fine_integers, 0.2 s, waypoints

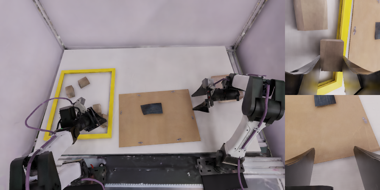R 308 -248 66, 14 93 -35, 99 -15 -2, 76. L 250 238 37, 61 -44 -65, 6 -80 60, 39. Camera -98 30 856, 51 -1 -86, -7 -100 -3
30790,-24797,6609,-16078,-13563,-10925,7598,24984,23812,3703,24009,3493,7992,3869

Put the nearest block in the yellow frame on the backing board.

30796,-24789,6622,-16074,-13556,-10933,7528,24896,24365,7016,24198,3595,7976,0
